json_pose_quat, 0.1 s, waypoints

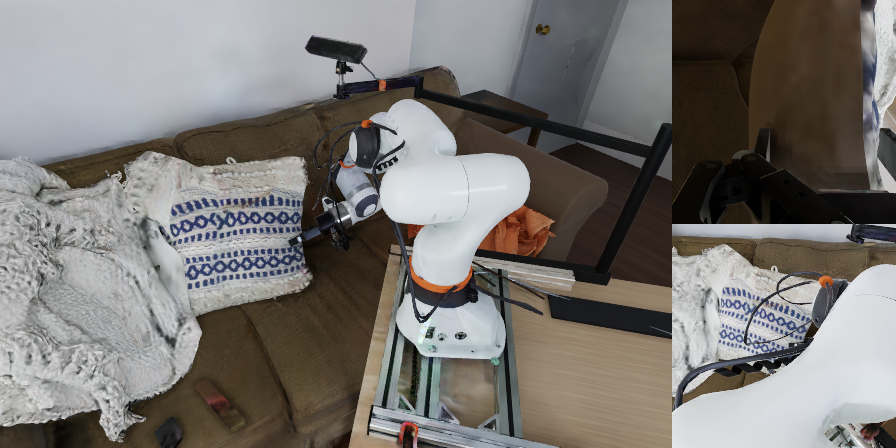R 382 464 132, -64 74 -21, -69 -43 58, 78. Camera -672 38 1041, 78 20 -59, 24 -97 0
{"arm": {"position": [0.382, 0.464, 0.132], "rotation": [0.071, -0.572, 0.530, 0.622], "gripper": 0.078}}

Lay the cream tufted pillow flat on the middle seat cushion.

{"arm": {"position": [0.389, 0.448, 0.134], "rotation": [0.073, -0.569, 0.532, 0.623], "gripper": 0.038}}
